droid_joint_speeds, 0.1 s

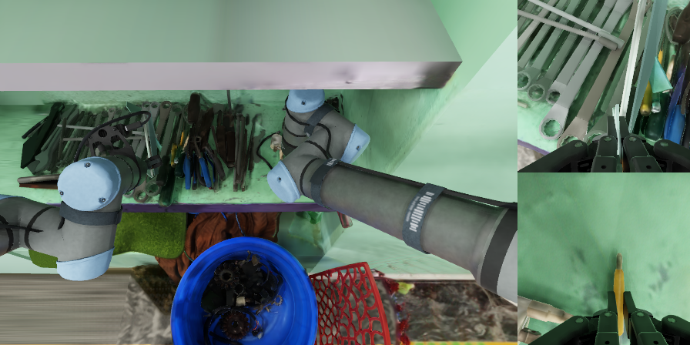R joints -45 -128 -87 -55 90 120, 572 -81 17, 0 0 -100, -97 -25 0, 9. L joints -102 -95 -133 -9 107 -33, 496 307 140, 57 17 -81, 39 -92 9, 3. Camera 148 2 756, 48 1 -87, 4 -100 0

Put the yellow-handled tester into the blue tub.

[0.01, 0.08, 0.03, -0.09, 0.00, 0.01, 1.00, 0.00, 0.00, 0.00, 0.00, 0.00, 0.00, 1.00]
